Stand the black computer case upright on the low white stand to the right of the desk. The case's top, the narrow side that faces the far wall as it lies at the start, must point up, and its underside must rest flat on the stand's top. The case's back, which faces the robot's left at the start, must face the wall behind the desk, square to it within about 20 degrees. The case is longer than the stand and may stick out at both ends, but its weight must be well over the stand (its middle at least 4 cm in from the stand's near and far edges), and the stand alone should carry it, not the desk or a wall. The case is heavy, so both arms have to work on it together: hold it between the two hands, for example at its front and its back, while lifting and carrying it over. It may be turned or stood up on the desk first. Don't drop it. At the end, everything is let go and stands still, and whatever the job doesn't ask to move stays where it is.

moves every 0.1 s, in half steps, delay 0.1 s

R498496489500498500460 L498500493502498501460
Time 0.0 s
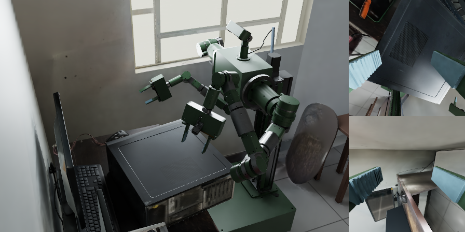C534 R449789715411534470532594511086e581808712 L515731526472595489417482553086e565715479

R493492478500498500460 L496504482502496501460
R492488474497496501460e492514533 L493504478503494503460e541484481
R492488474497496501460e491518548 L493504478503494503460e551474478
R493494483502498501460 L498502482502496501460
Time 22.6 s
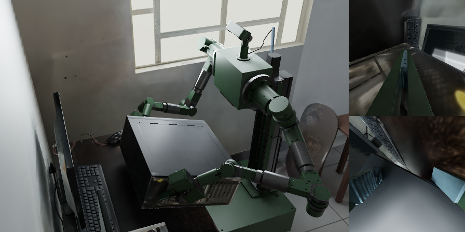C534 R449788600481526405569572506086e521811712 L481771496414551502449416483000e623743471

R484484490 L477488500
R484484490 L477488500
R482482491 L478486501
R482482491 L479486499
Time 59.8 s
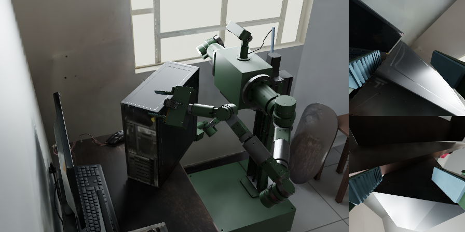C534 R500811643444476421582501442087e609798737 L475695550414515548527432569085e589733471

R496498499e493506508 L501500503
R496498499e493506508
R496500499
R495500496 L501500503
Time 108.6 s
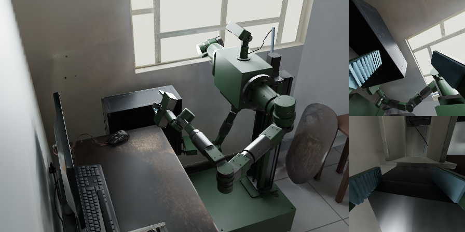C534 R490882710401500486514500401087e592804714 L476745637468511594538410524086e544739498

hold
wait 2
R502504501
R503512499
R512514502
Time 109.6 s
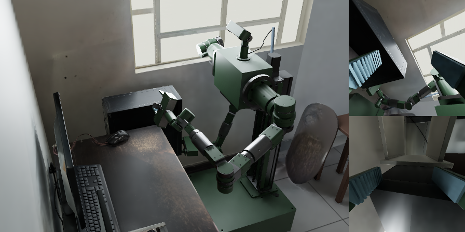C534 R492882710401495485515501401087e589806716 L476745637468511594538410524086e544739498

R530510511
R530510511e506496496
R523512508e502498494
R521508507
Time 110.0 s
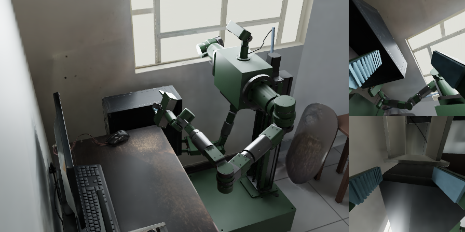C534 R497882713401495485515503401087e591806717 L476745637468511594538410524086e544739498

R521506507
R523508508
R521506507
R519506507
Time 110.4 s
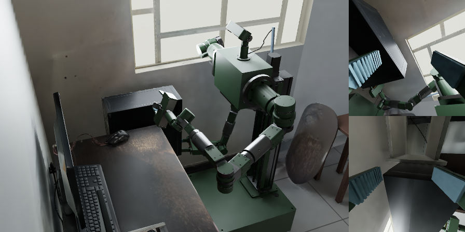C534 R501882714401495485514503401087e592805717 L476745637468511594538410524086e544739498

R517508506
R515508505
R511508504
R509506503
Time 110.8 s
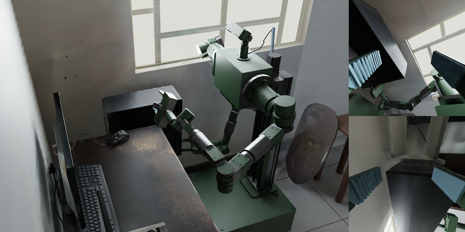C534 R504881715401495485515503401087e594804718 L476745637468511594538410524086e544739498

R511506504
R513508505
R511508504
R509506503
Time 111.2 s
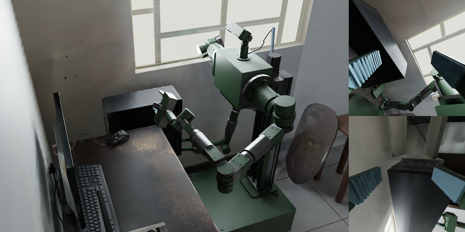C534 R506881715401495485515503401087e595804718 L476745637468511594538410524086e544739498

R509506503
R509508503
R509508503
R509508503
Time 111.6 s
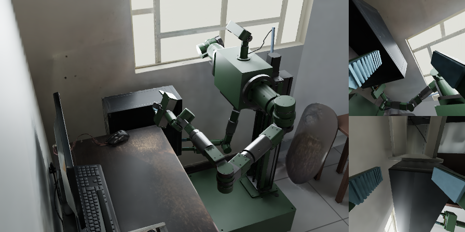C534 R507881716401495485515503401087e595803718 L476745637468511594538410524086e544739498

R509506503
R509506503
R509506503
R509508503
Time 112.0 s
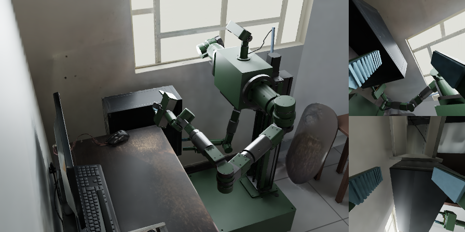C534 R509881716401495485515503401087e596803718 L476745637468511594538410524086e544739498

R509508503
R507508505
R503508503
R502508501
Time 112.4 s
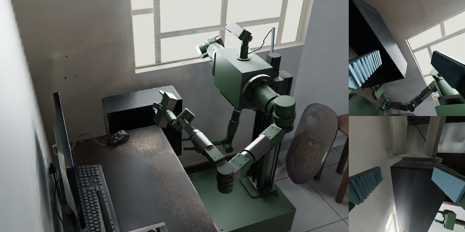C534 R510880716401495485515502401087e597803718 L476745637468511594538410524086e544739498

R502508501
R502508501
R504508501
R502506501
hold
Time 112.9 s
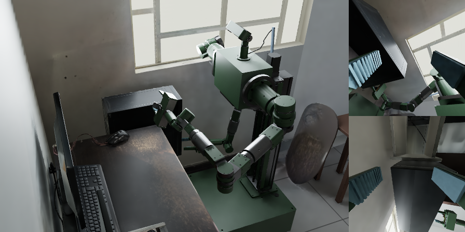C534 R510881717401496485515502401087e597803718 L476745637468511594538410524086e544739498

hold
hold
hold
hold
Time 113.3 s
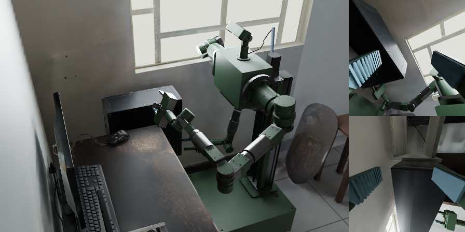C534 R510881717401496485515502401087e597803718 L476745637468511594538410524086e544739498

hold
hold
hold
hold
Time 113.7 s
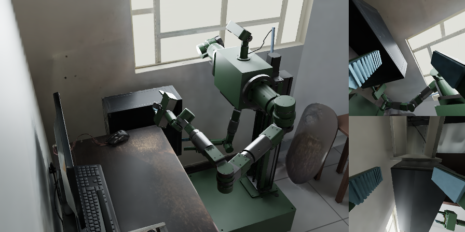C534 R510881717401496485515502401087e597803718 L476745637468511594538410524086e544739498

hold
hold
hold
hold
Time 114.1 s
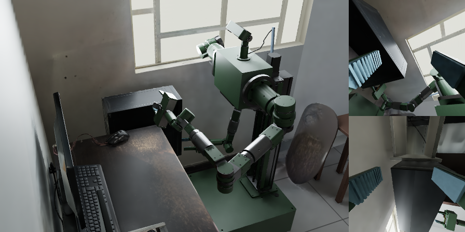C534 R510881717401496485515502401087e597803718 L476745637468511594538410524086e544739498

done
